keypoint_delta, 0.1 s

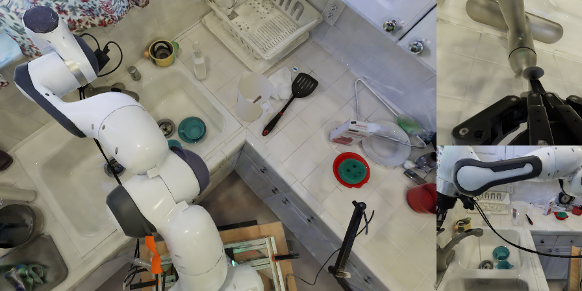R -504 730 475, -36 91 20, -49 0 -87, 1. Camera 1003, 0 96 28, 100 0 0

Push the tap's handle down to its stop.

R513515493497500497502500505
